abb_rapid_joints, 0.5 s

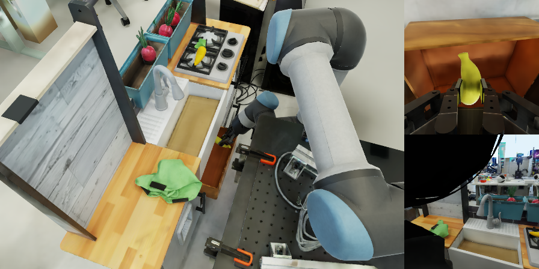R joints -242 -7 96 -179 -59 118, 477 -345 177, 46 24 -85, -6 97 24, 25. Camera 314 304 1227, 20 -51 -83, -93 -37 0
MoveAbsJ [-242.3,-6.9,96.0,-179.3,-58.6,117.6], vmax, fine, tool0;
g_MoveTo 24.6;

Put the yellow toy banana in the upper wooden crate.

MoveAbsJ [-240.8,-2.1,92.3,-185.6,-56.5,120.4], vmax, fine, tool0;
g_MoveTo 0.0;
